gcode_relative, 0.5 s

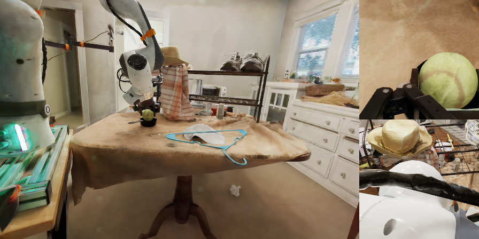R 448 184 67, 33 62 -71, 88 -47 0, 63. Camera 174 -644 256, 48 85 -24, 88 -48 6

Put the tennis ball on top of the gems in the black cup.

G91 G1 X-0.2 Y0.1 Z-0.5 A-0.1 B-0.1 C0.0 S79.9
